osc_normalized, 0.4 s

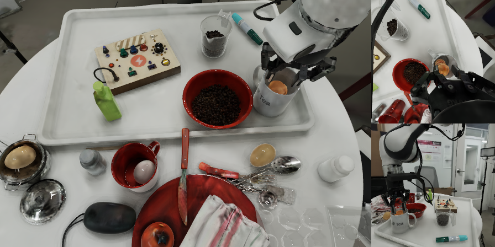R 666 179 107, -14 4 -99, 30 95 -1, 48. Camera 994 -33 546, -45 0 -89, 1 100 0

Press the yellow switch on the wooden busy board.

[-0.005, -0.004, 0.081, 0.000, 0.000, 0.000, -0.10]
